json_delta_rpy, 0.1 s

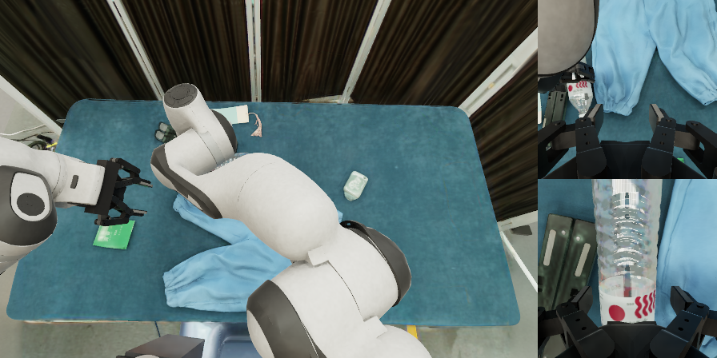R 589 194 49, -2 -1 -100, -97 -22 2, 85. L 413 279 239, 16 -40 -90, -98 3 -19, 51. Camera 252 -17 865, 36 3 -93, 12 -99 1

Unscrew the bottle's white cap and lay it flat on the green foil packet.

{"right": {"position": {"x": 0.0, "y": -0.1, "z": -2.8}}}
